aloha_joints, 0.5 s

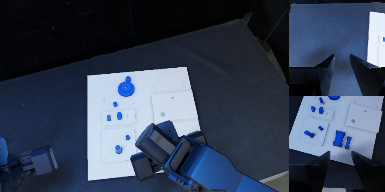R joints 38 83 64 -49 15 32, 282 -86 129, 43 2 -90, 5 -100 1, 44. L joints 4 80 63 -39 2 3, 362 267 157, 56 0 -83, 0 -100 0, 32. Camera 150 11 771, 42 -14 -90, -30 -95 0
[0.065, 1.399, 1.108, -0.679, 0.037, 0.055, 0.37, 0.662, 1.447, 1.111, -0.863, 0.254, 0.557, 0.51]

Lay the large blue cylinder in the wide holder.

done
